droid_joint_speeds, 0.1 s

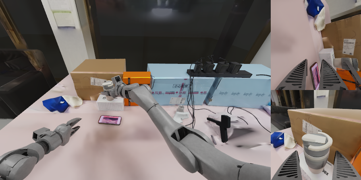R joints -18 10 -31 -76 6 -45 5, 725 207 185, 70 55 -46, 62 -79 1, 119. L joints 91 25 -24 -123 -115 16 26, 485 369 100, 86 -10 -49, 46 -23 86, 46. Base. Camera 49 26 664, 82 -2 -58, -1 -100 1

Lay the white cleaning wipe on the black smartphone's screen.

[-0.54, -0.40, 0.08, -1.57, 0.02, -0.90, 0.05, 0.00, 0.00, 0.00, 0.00, 0.00, 0.00, 0.00, 0.00, 0.61, 0.000, 0.000, 0.00]
